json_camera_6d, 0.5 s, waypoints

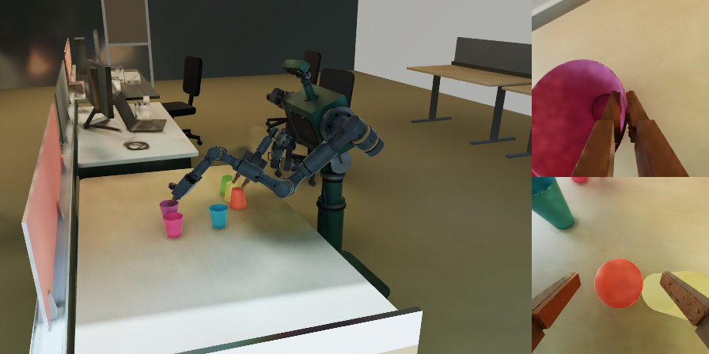R -121 29 2177, -56 83 -4, -51 -30 80, 71. L -388 105 2008, -65 71 26, 16 -21 96, 4. Base. Head 12 49. Camera 882, 0 -94 -34
{"right": {"position": [-0.121, 0.029, 2.177], "rotation": [-0.656, -0.468, -0.593, -0.512, -0.302, 0.804], "gripper": 0.071}, "left": {"position": [-0.388, 0.105, 2.008], "rotation": [-0.742, -0.670, -0.029, 0.155, -0.214, 0.964], "gripper": 0.004}, "base": [0.000, 0.000, 0.000], "head": [0.201, 0.849]}

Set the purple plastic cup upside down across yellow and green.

{"right": {"position": [-0.168, -0.020, 2.146], "rotation": [-0.829, -0.534, -0.164, -0.274, 0.134, 0.952], "gripper": 0.072}, "left": {"position": [-0.388, 0.106, 2.008], "rotation": [-0.743, -0.669, -0.031, 0.154, -0.216, 0.964], "gripper": 0.000}, "base": [0.000, 0.000, 0.000], "head": [0.200, 0.847]}
